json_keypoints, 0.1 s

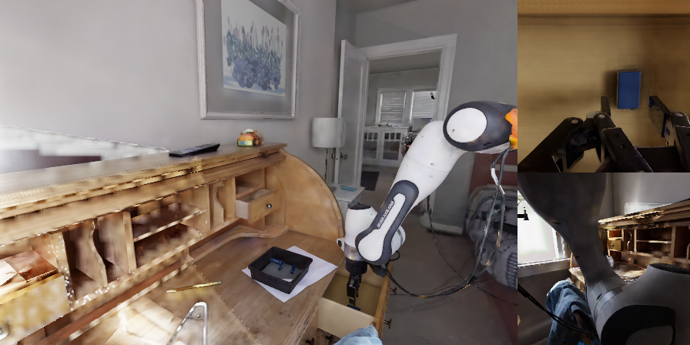R 555 -98 -96, -1 -2 -100, -30 95 -2, 42. Camera 165 670 537, 75 -63 -21, -64 -77 -1
{"arm": {"points": [556.0, -96.2, 24.0, 564.8, -128.1, -95.5, 545.9, -68.8, -96.5]}}

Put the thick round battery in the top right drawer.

{"arm": {"points": [551.3, -95.0, 123.0, 560.1, -124.7, 3.0, 541.4, -65.5, 3.1]}}
